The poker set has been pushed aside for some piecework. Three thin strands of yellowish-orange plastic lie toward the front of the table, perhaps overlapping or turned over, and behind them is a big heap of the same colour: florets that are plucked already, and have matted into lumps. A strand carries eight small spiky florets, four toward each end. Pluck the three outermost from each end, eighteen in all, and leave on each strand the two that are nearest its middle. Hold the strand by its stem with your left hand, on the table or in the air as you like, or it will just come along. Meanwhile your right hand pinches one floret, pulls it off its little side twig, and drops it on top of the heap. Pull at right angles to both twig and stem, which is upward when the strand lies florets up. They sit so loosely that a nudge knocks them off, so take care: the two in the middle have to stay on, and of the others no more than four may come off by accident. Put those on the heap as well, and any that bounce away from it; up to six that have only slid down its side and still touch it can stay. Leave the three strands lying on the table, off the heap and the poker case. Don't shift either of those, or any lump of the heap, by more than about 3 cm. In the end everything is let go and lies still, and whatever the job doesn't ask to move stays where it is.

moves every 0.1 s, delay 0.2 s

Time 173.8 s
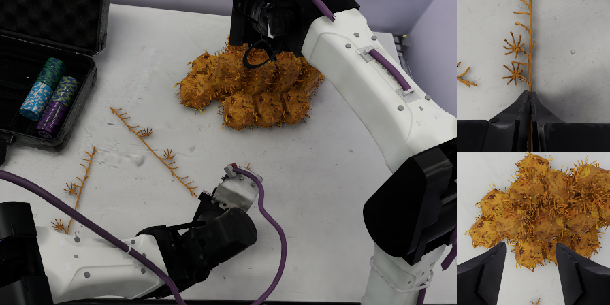C561 R530629383502568573600500498055 L521676318536556575590502456004

R488559433466511507500
R487558434465512508500
R487558435466512509500
R486560435466513509500
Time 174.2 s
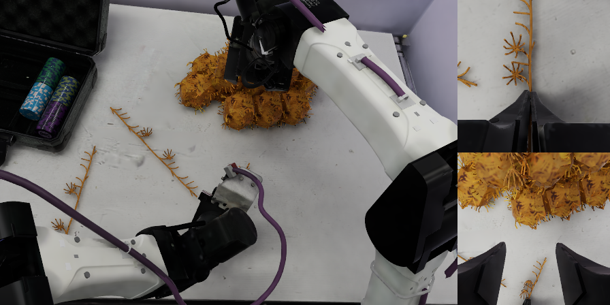C561 R528643364505587549599502486055 L521676318536556575590502456004

R487565435468511507500
R486562437470510506500
R486554448476508505500
R486546458481506504500
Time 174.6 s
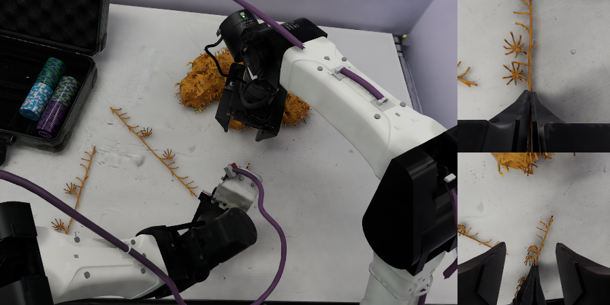C561 R526658345505597522597501475055 L521676318536556575590502456004

R488539471488504503500
R489536480492503503500
R491531487494502502500
R492526492496501502500
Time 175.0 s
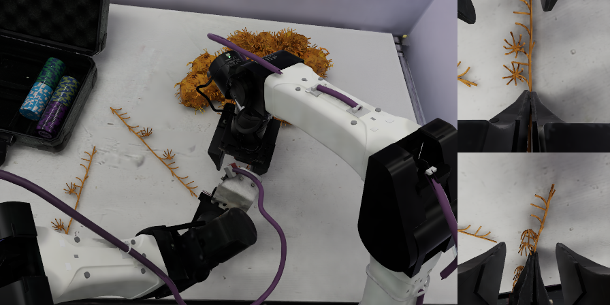C561 R524668334504600509596498471055 L521676318536556575590502456004

R494519496496501502500
R495516496496501501500
R496513496496500501500
R497512496496500501500
